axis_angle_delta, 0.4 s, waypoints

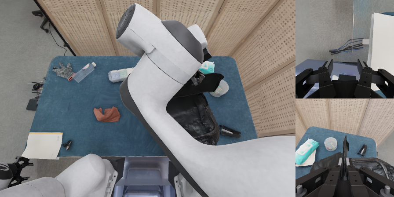R 398 -165 439, 13 -69 -71, -96 -26 8, 6. L -14 615 65, -7 0 -100, 99 8 -7, 50. Camera 134 2 851, 36 2 -93, 8 -100 0

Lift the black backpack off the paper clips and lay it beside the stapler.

right position: -5.3 -12.5 3.5; rotation: 0.57 -0.82 -0.08 4.5; gripper: 0.0
left position: 0.0 0.0 0.0; gripper: 5.0
